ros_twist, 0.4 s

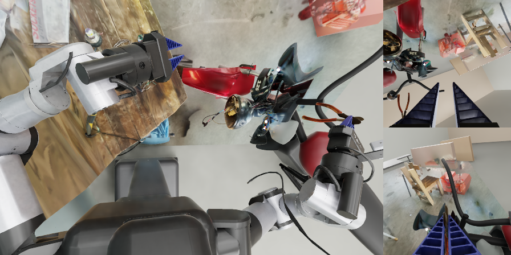R 308 -608 350, 74 -62 -26, -67 -72 -17, 8. L 502 -101 253, 44 -68 -58, 89 27 36, 26. Camera 300 -5 810, -3 -23 -97, 0 -97 23

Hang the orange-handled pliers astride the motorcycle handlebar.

right_twist: {linear: {x: -0.226, y: -0.140, z: 0.015}, angular: {x: -0.17, y: 0.12, z: -0.49}}
right_gripper: {position: 0.000}
left_twist: {linear: {x: 0.000, y: 0.000, z: 0.000}, angular: {x: 0.00, y: 0.00, z: 0.00}}
left_gripper: {position: 0.027}
